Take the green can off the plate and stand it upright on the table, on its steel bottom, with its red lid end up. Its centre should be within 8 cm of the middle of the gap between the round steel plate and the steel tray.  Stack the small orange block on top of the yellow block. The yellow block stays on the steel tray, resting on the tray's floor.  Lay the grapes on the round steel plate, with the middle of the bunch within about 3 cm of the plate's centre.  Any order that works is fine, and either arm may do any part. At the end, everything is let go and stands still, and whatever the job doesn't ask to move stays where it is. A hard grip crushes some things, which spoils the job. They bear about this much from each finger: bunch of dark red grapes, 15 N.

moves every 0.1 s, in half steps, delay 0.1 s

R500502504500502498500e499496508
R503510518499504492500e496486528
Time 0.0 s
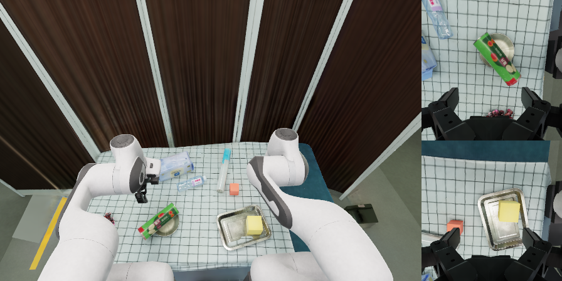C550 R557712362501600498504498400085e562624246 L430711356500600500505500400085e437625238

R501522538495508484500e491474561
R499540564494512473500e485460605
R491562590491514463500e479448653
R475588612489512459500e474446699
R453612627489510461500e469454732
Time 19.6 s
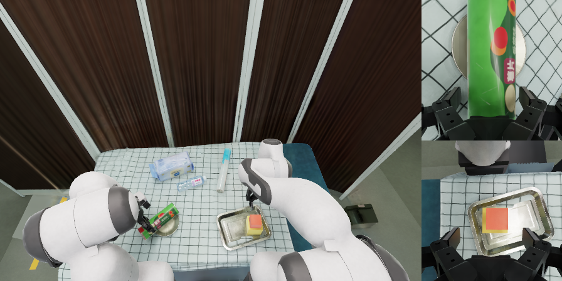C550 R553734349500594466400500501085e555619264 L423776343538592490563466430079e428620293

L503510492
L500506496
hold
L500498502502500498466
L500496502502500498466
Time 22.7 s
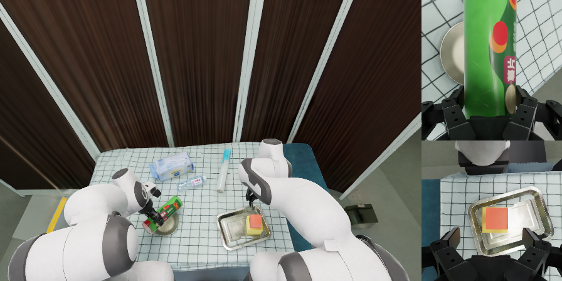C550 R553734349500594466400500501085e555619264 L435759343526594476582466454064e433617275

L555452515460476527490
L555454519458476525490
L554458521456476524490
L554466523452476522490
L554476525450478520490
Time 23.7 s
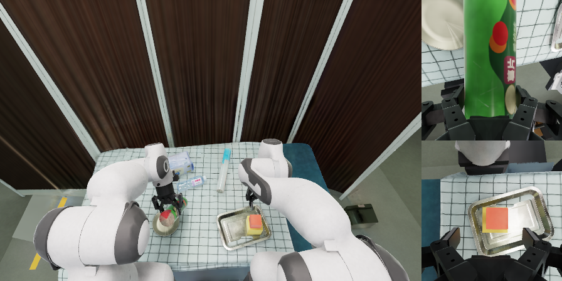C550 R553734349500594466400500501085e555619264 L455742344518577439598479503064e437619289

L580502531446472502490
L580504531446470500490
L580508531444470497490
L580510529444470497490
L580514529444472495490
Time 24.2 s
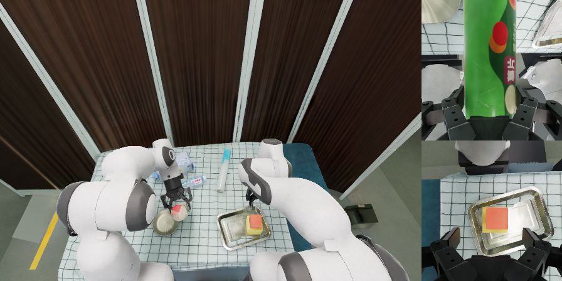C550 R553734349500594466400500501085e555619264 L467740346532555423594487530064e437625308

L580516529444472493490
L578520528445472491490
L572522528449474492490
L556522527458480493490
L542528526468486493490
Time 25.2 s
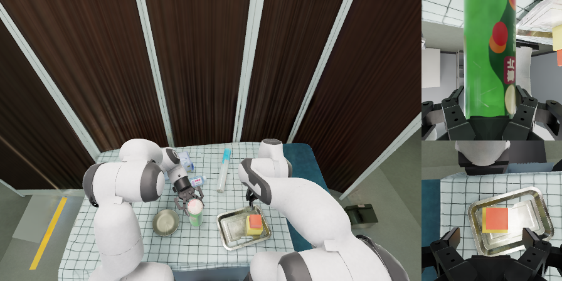C550 R553734349500594466400500501085e555619264 L481745348549528417586499550064e437636326

L521530518487494493490
L521530518487494493490
L519526518488494495490
L517522517488496495490
L515518517490496495490
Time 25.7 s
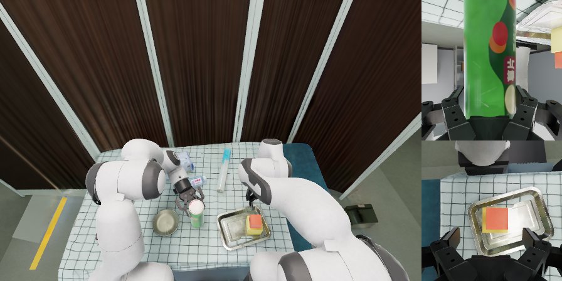C550 R553734349500594466400500501085e555619264 L482747348550525417586501552064e437638329

L515516517493496493490
L515514515493496493490
L515514515493496493490
L511514513492498495490
L507512507492500495490
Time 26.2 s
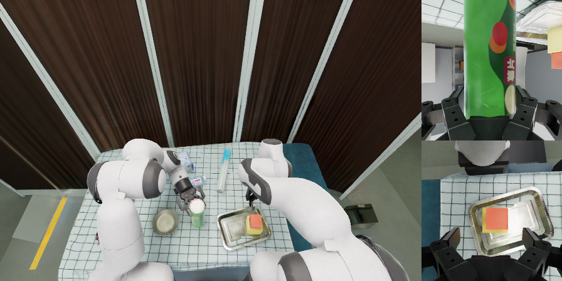C550 R553734349500594466400500501085e555619264 L483748350552523418585500553064e437640331

L504510502494500498490
L502504500
hold
L498496498
L498496498
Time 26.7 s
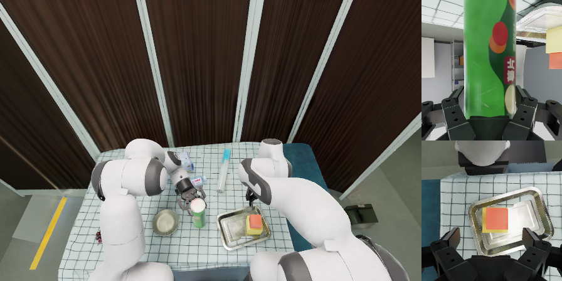C550 R553734349500594466400500501085e555619264 L483750350552519417585500553064e436643334

L498496498
L498496498502500500521
L498496498502500500521
L498496498502500500521
L498496498502500500514
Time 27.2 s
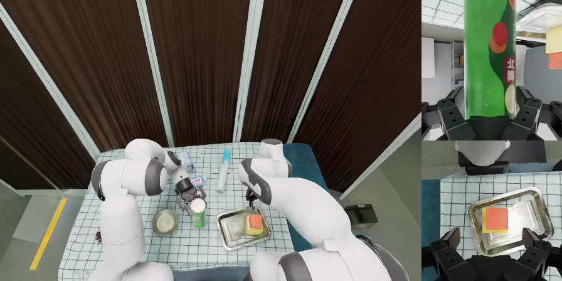C550 R553734349500594466400500501085e555619264 L483750351552520417585500553084e436643334

L498498496
L500498496
L500500494
L500502494
L500502494
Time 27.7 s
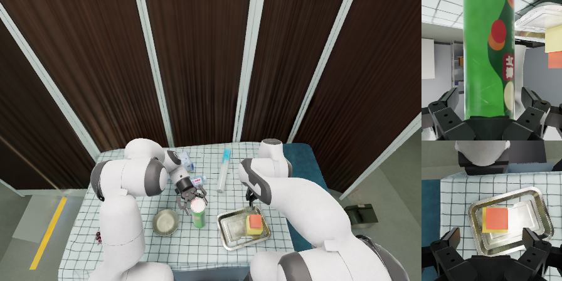C550 R553734349500594466400500501085e555619264 L483749351552520417585500553085e436642333

L500502494
L500502496
hold
L486490523
L470480548
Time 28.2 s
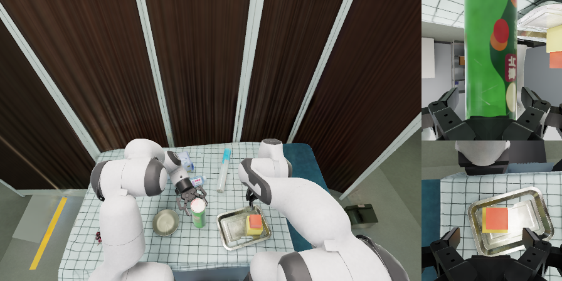C550 R553734349500594466400500501085e555619264 L483749350552520417585500553085e436642333

L458470567
L439466577504502502500
L425470578506506504500
L416476575505510506500
L406490548513514509500
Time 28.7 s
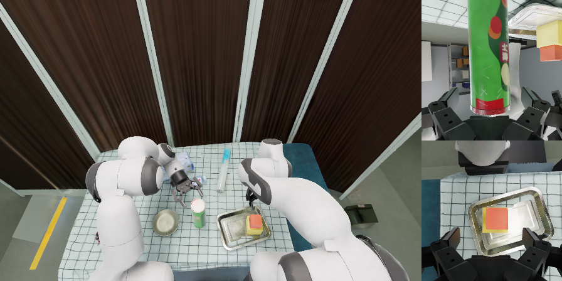C550 R553734349500594466400500501085e555619264 L475742361554523419583497555085e433642333

L398506526519518510500
L391516505525520510500
L388518491529522508500
L389518485533522511500
L393516479533520511500
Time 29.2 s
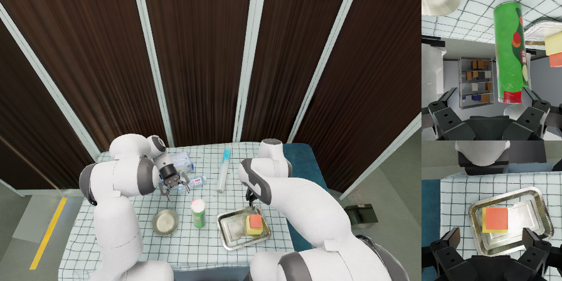C550 R553734349500594466400500501085e555619264 L458743364546537419588494547085e430639330

L394514475533520511500
L392514473533520509500
L396514471533520509500
L394516471533520509500
L394516471533522511500
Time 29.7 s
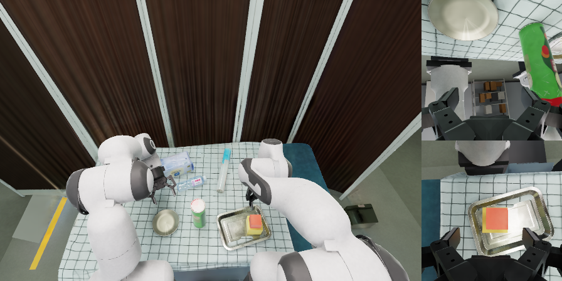C550 R553734349500594466400500501085e555619264 L440746361536555425592490537085e429632321

L398514474533522511500
L396512473533522511500
L394510475533522509500
L398510476531520509500
L396510475533520509500
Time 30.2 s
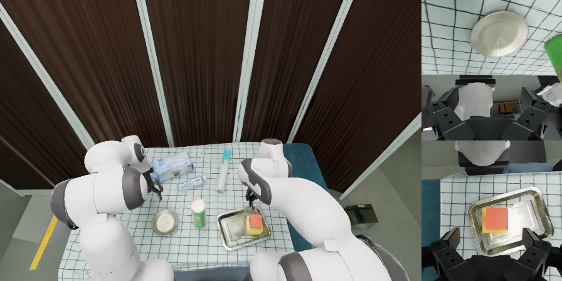C550 R553734349500594466400500501085e555619264 L423749358526572435596488525085e428626310

L394510475533522511500
L398508476531522511500
L398506474531522511500
L398506476531522511500
L398506476531520509500
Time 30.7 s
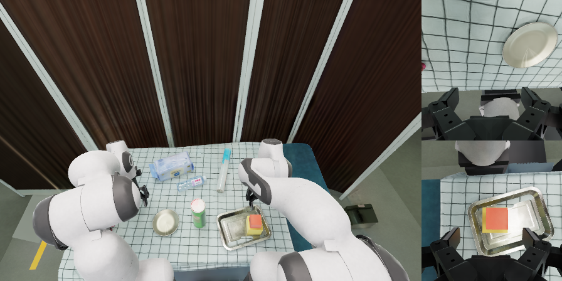C550 R553734349500594466400500501085e555619264 L403752354515586451599489512085e427621298

L398506476531520509500
L396506475531520511500
L396506475531522511500
L398512476531522511500
L400518476529522510500
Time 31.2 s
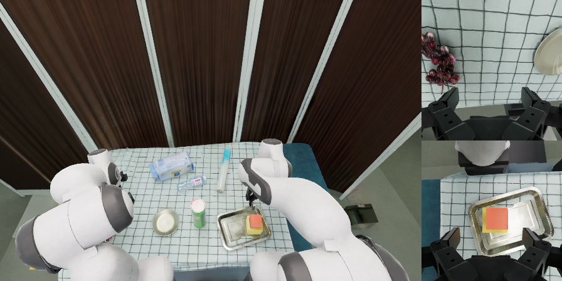C550 R553734349500594466400500501085e555619264 L387754351508594467600492502085e426619290

L408520476527520510500
L425518480519516508500
L439518483515514507500
L449518488511514507500
L455518490509514507500
